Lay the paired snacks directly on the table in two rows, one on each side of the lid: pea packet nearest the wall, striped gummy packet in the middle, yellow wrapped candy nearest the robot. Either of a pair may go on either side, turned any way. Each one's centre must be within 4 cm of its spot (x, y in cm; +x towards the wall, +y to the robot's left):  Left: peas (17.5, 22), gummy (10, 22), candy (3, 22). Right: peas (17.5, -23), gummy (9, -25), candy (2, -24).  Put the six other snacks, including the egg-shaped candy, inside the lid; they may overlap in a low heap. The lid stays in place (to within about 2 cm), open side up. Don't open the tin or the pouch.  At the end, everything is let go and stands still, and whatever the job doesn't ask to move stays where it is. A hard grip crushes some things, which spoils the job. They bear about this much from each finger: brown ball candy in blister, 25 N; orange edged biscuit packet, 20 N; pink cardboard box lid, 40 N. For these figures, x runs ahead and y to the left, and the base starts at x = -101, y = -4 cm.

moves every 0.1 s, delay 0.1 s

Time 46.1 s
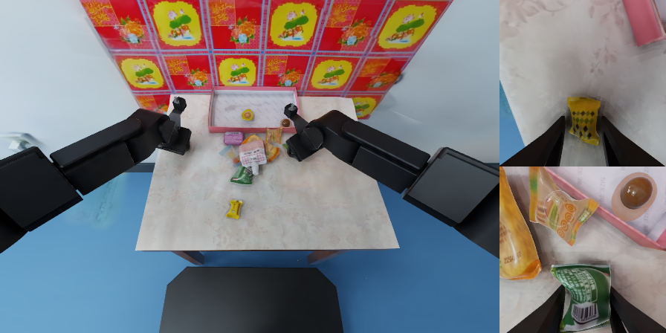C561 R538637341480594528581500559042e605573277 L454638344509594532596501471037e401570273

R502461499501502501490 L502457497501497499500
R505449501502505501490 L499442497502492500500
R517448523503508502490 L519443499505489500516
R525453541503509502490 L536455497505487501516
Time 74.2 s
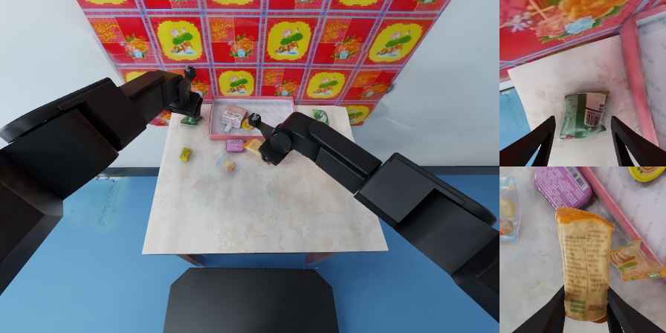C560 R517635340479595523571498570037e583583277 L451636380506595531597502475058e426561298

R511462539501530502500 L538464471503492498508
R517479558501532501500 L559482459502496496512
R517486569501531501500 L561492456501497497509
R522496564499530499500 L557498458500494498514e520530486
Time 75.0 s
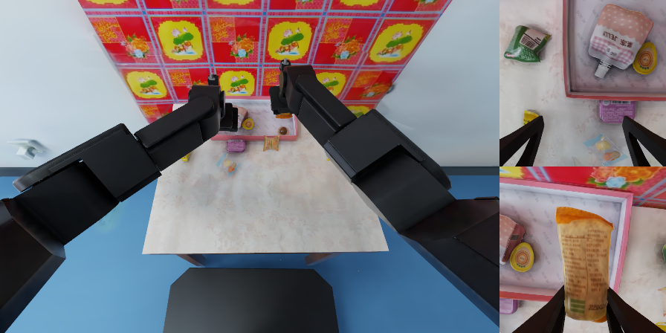C560 R529627373498595531600500508037e569575291 L482626354497594535600503501085e428574288

R506497508499503500500 L531502483499500498500
R502495504 L521501491
R500493505 L518501493
R500493505 L514501495
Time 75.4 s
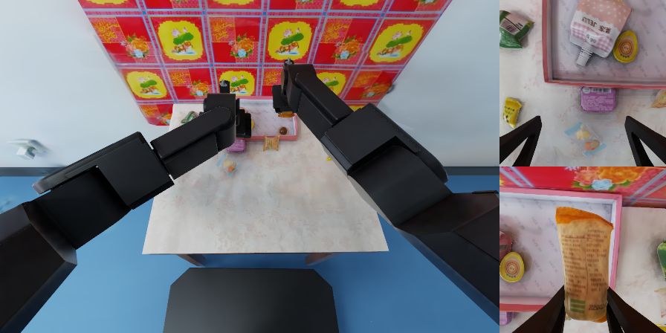C560 R531628374500595530600499505037e568573293 L486626351497594535600502503088e432576287

R500493505 L513501495
R500493504 L513501496
R500496502 L513500496
L511500496
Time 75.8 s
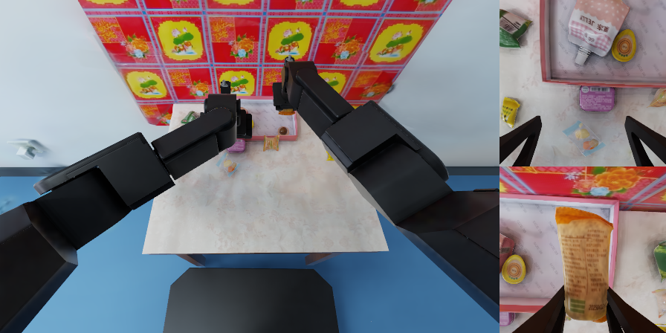C560 R531626376500595531600499505037e568573293 L488627350498594534600502502088e432576287

L506500498
L502500499
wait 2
R500508502501500500500 L504508502
R499517504503500500500 L506517504
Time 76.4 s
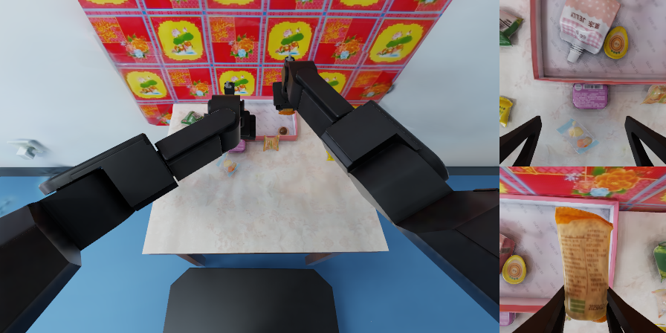C560 R531627377499594534600499505037e566572293 L491628351499593536600501500088e436578287

R499531503 L506530505
R499540502500501500500 L503539506
R502539500 L496538505497498501500
R504534498497501499500 L493534503497498501500
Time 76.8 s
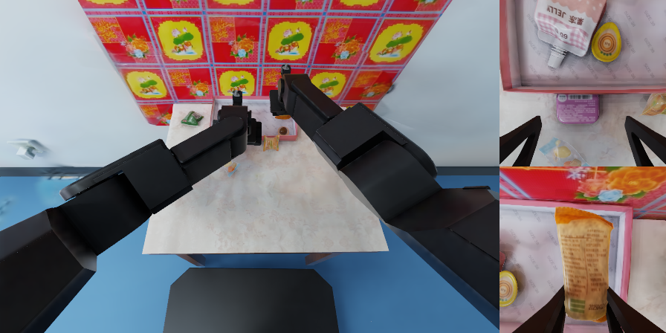C560 R529638379498593537600500505037e562571295 L494639352500593536600501498088e440580286

R505525498497501499500 L492525503498497500500
R505519498497501499500 L493520502498497500500
R503512498 L496511501
R503506497 L497505500
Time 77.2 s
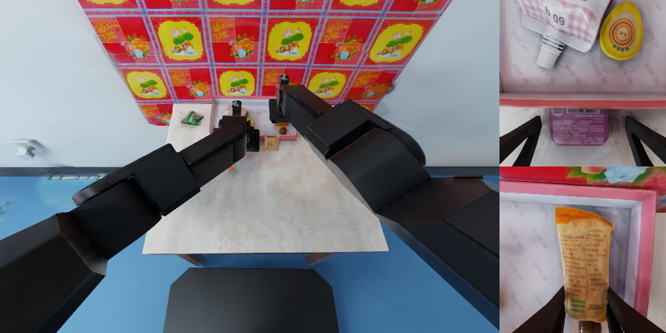C560 R530645380499594535600499505037e558568297 L493646353499594535600501500088e443582285

R502503497499501499514 L497501500
R501502498500500500512 L497501500
R500502498500500500508 L497501500
R501502497 L498501500
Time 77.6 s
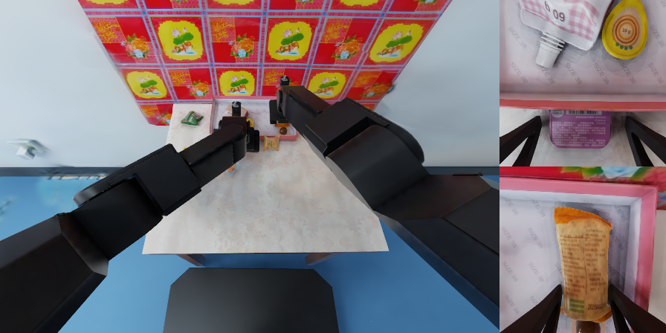C560 R530645380499594535600499504049e557568298 L493646353499594534600501500088e443582285

R501502498 L498501500
L498501500
R501492497 L498501500
R501481496 L498501500
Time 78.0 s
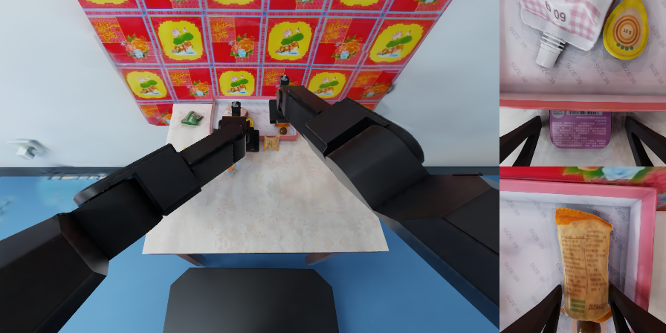C560 R529644379499594533600499504049e559569297 L493646353499594534600500500088e443582285

R500463497 L498501500
R504450497503499499500 L498501500
R503446495505498500507 L498501500
R502450489505497500507 L497501500
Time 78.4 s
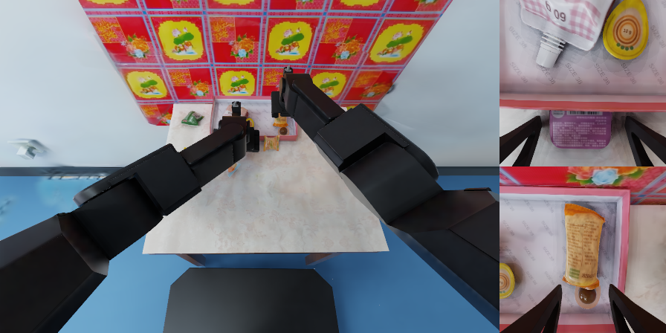C560 R530629376499595532600500502051e566574292 L493646353500594534600500500088e443582285

R503467486504497500510 L498501500
R505480486503498499507 L497501500
R504491491 L498501500
R502496497 L498501500
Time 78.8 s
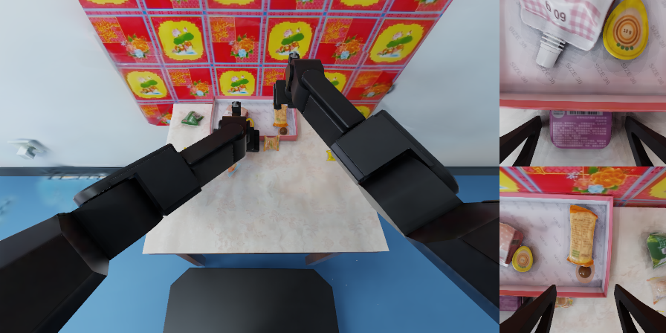C560 R531620371498594535600501504061e573576289 L493646353500594534600500500088e443582285

R502499500 L498501500
R503500499 L497501500
R503500499 L498501500
R502500499 L497501500
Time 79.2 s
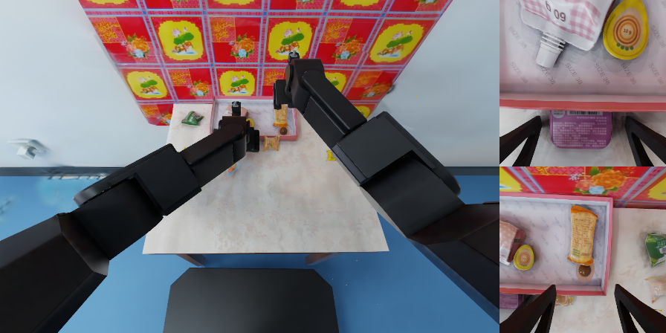C560 R531619371498594535600500505061e573576289 L493646353500594534600500500088e443582285

L497500500
L497501500
L498501500
L497501500
L497501500
L498501500
L498501500
L498501500500500501460
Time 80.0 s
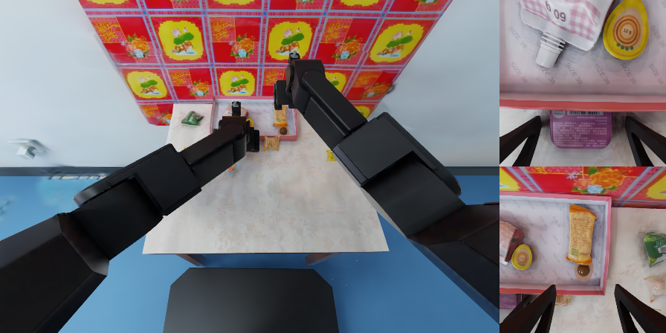C560 R532620371499594535600500505061e574576289 L493646353500594534600500500088e443582285

L497501500500500501460
L497498499500500501460
L497497499500500501460
L497497500500500501460
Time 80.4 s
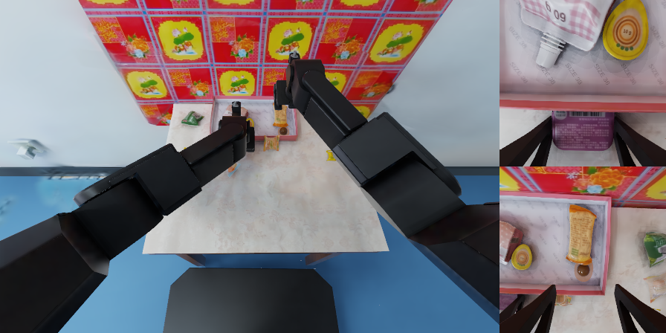C560 R532620371499594535600500505061e574576289 L493646353499594534600500501060e443582285

L498497500500501500460
L498487499
L497476498
L497469500503509501490
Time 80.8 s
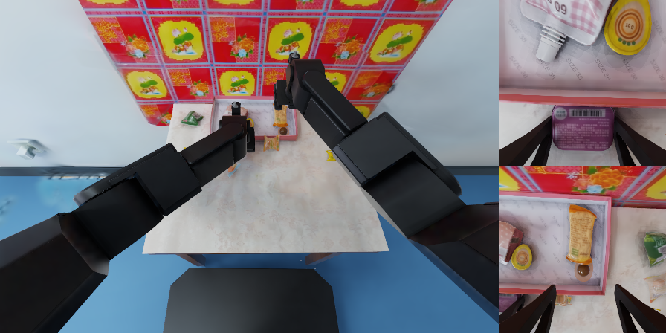C560 R532620371499594535600500505061e574576289 L495645351500595530600500502060e442581285

L493465504505517501490
L479466508505523502490
L474464512505527502490
L476467514504529502490
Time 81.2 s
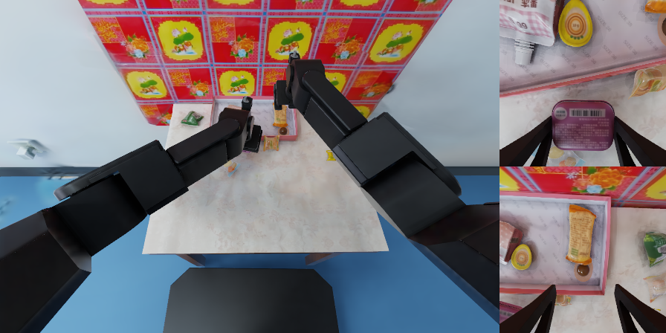C560 R532620371499594535600500505061e574576289 L497635349512595530595498469060e435577287

L479471515504530502490
L476476519503530503490
L470481524503529503490
L464488531503527504490e485466517
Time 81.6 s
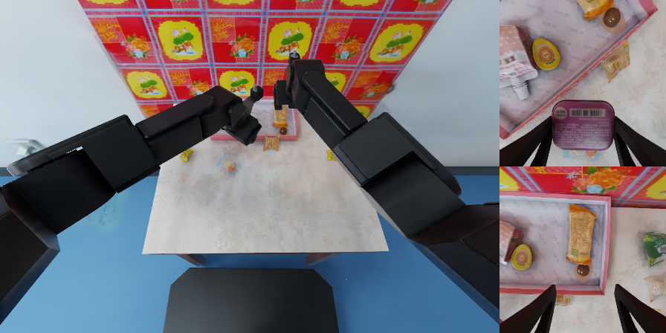C560 R532620371499594535600500505061e574576289 L500626352529593521567496426060e427566293

L459493534503525505490e494465519
L461497535502523505490
L466495536502524505490
L477493532502520504490
